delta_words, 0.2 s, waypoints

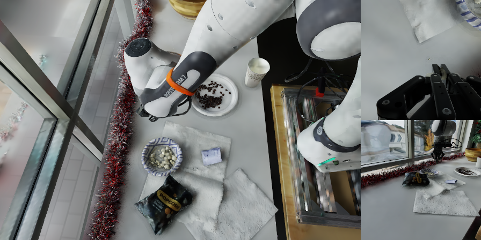R -98 776 431, 2 100 0, -66 2 -75, 10. Camera 851, 0 89 46, 100 0 0

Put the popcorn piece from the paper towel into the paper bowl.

R right 14 up 5 near 60 ccw 11 tipleft 1 close 1
